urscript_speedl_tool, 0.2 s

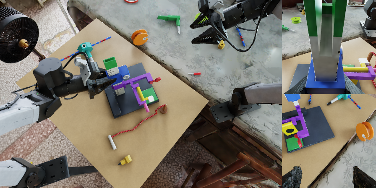R 168 468 400, -79 61 1, 1 0 100, 60. L -113 535 277, 90 25 36, 37 0 -93, 30. Camera 709, -2 93 37, 100 2 0

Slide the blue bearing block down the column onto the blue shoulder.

speedl(in_tool([0.000, 0.000, 0.000, 0.00, 0.00, 0.00]), a=5) # right
rq_move(91) # right
speedl(in_tool([-0.003, -0.002, 0.001, 0.00, 0.00, 0.00]), a=5) # left
rq_move(184) # left
